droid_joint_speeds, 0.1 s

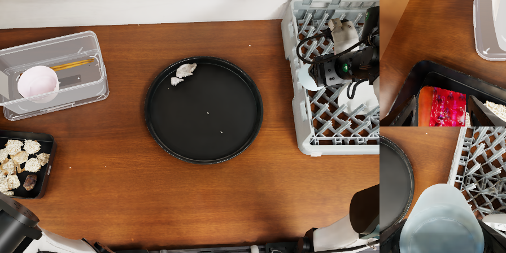R joints -10 99 99 -63 -11 -19, 418 -298 240, 47 10 -88, 19 -98 -1, 64. L joints 52 108 64 -2 13 36, 332 606 85, 60 38 -70, 28 -92 -26, 53. Camera 28 47 893, 37 -2 -93, -5 -100 0

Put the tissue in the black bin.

[0.00, 0.00, 0.00, 0.00, 0.00, 0.00, 0.37, -0.18, -0.30, -0.30, -0.12, 0.07, 0.00, 0.43]
